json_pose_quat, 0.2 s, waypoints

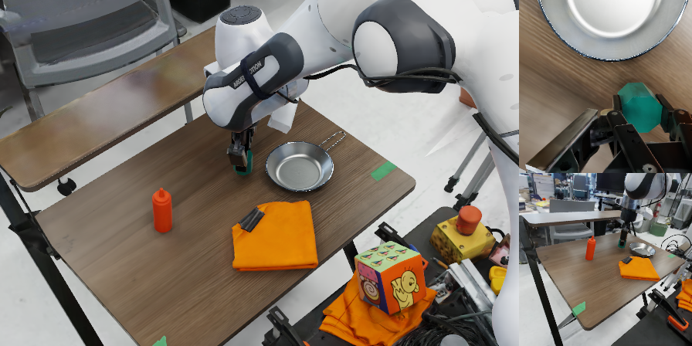R 670 -45 45, 1 0 -100, -63 77 -1, 38. Camera -71 518 1030, 52 -42 -74, -63 -77 0
{"arm": {"position": [0.670, -0.045, 0.045], "rotation": [0.004, -0.336, 0.942, -0.001], "gripper": 0.038}}

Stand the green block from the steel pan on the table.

{"arm": {"position": [0.664, -0.044, 0.053], "rotation": [-0.002, -0.334, 0.943, 0.000], "gripper": 0.000}}
